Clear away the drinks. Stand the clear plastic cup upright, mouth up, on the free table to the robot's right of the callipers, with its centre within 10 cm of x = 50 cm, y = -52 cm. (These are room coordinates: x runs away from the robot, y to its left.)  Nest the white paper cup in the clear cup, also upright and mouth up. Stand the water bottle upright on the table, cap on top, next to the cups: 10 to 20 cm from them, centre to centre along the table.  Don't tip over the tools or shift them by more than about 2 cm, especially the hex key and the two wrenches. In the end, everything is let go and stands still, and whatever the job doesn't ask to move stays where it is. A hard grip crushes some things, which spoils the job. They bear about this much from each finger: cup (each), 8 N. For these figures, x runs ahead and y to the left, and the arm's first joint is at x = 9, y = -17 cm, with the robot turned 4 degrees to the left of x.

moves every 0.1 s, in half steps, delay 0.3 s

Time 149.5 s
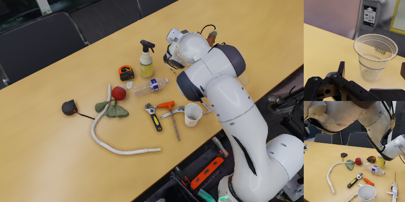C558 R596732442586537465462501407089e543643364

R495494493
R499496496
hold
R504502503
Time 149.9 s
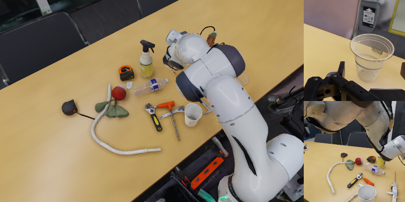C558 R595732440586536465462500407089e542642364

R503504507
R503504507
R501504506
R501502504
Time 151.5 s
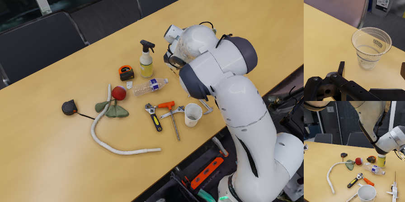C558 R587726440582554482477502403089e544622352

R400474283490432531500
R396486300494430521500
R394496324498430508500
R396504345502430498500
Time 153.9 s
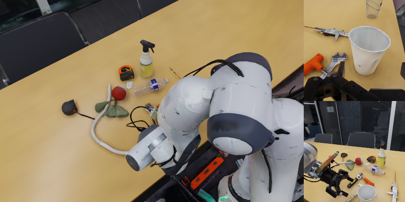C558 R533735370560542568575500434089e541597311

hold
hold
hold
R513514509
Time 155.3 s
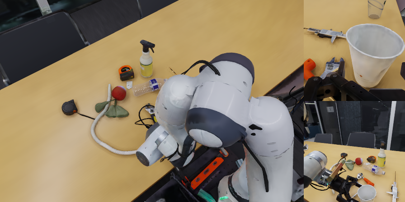C558 R543746381561539569575500434089e534604317

R513524509493502505492
R504518501493502505495
R500516498493502505500
R501514496493502505500
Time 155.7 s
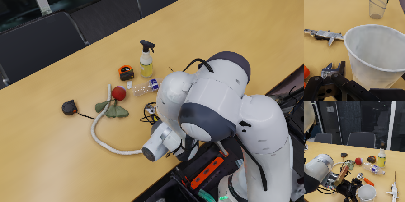C558 R547749385560539570575500434084e532607320

R503514496493502505500
R505512497495502503500
R504508499
R502504498
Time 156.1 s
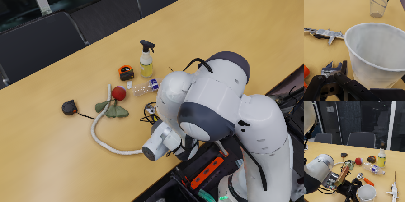C558 R547750385560540569575500434082e532607321

hold
R500488498
R500474498
R500462498
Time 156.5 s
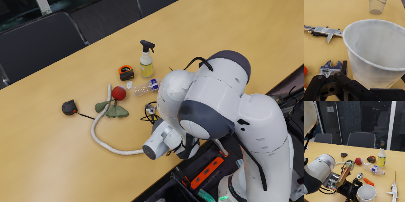C558 R548751385560542568575500433082e532607322

R500448498
R502438498
R505430497
R513414498
R516402499
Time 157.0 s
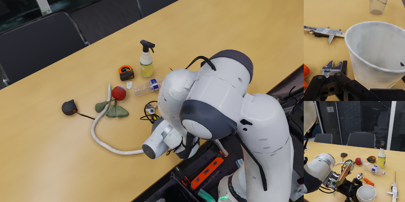C558 R547749385560543568575501434082e534605321

R531390506
R544382513
R548394514
R546406513
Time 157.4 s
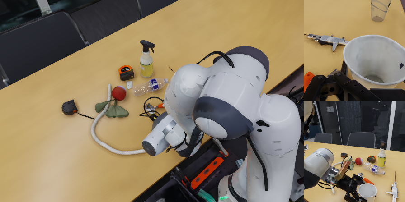C558 R546740387559542569576501435082e543599318

R534432505
R523454498
R513468494
R509476494
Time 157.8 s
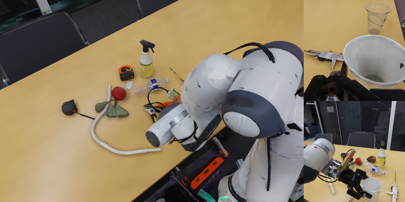C558 R552728390560543567574501433082e554592316

R509478498
R509478498
R505480497
R503486496
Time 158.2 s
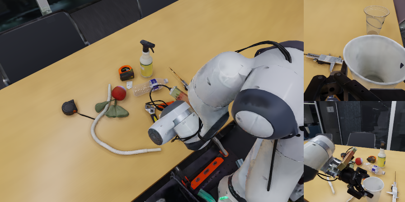C558 R553727390560543567574501433082e558591314

R499490496
R498496498
hold
hold
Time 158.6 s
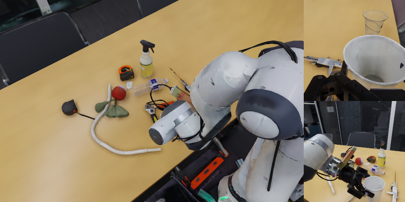C558 R554725390560542568575500433082e559590313

hold
hold
hold
hold
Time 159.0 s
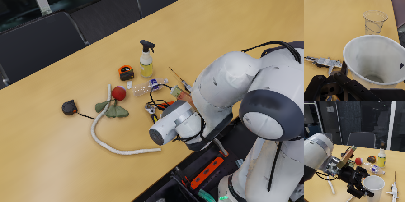C558 R553724390560542568575500434082e560590313

hold
R514478511500506500500
R530452524500512500500
R551416541500520500500
R567388554497526504500
R589382566495532505500
R604388573495536507500
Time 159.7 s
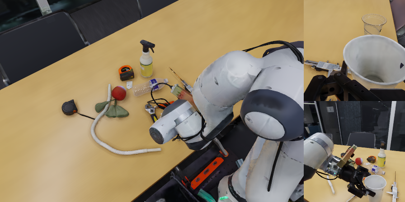C558 R556721391562540567574500432082e562589312

R620414583496540507500
R627440590497544506500
R630470597497546504500
R631490603498546502500
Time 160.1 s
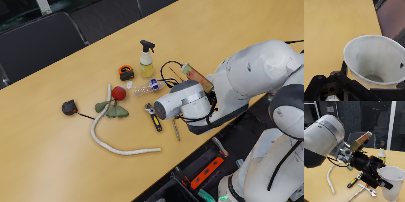C558 R568705401572540557563500422082e575586310

R628514609498546502500
R624532616498546502500
R614550616498542502500
R604560614498540500500
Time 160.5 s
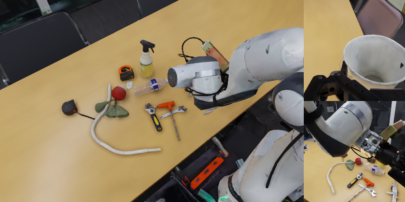C558 R589698413582541540543501410082e578587313

R579572597500530500500
R558578581500522498500
R531586559500512498500
R514590542500506500500
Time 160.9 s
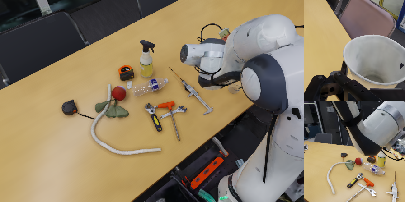C558 R606701426588543520523500403082e569592326

R505594527
R500594518
R501594515505502505500
R500596510505502505500
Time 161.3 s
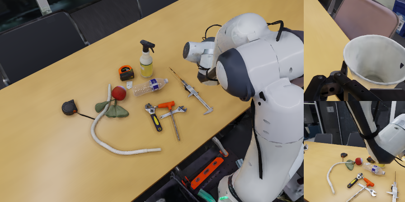C558 R612711432590541514516498401082e560599337

R502588511505502505500
R502580511505504505500
R502570511505504505500
R500562510503504507500
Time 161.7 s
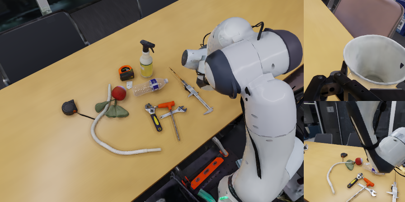C558 R612723432590540514517498401082e555605344

R500550510503502507500
R500540510505502507500
R502530509505502507500
R502526509505502507500
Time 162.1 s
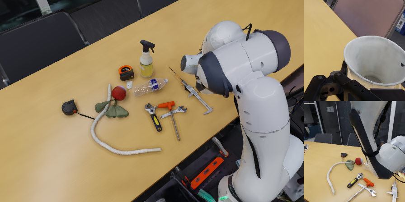C558 R612728432591540514516498401082e553609347

R502524509505502507500
R502524509505502507500
R502522509503502505500
R501516506
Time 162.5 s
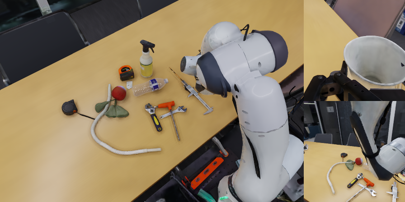C558 R612730432590540514516498401082e553610348

R499510504
R498504502
hold
hold
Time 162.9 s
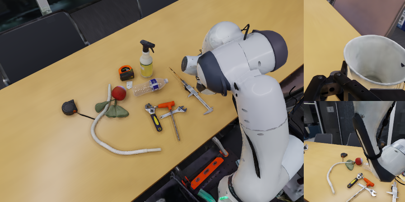C558 R612733433590542514515500401082e553611349

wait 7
R501496494500500500507
R502496490500500500507
R502496490500500500505
R502496490
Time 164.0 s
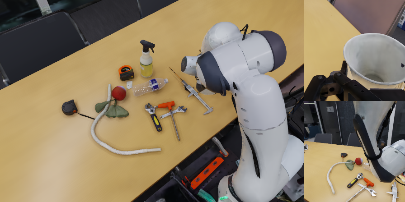C558 R612733433590542514515500401083e553611349

R476496487
R449496482
R423496479
R407492478
R399488484499498506500
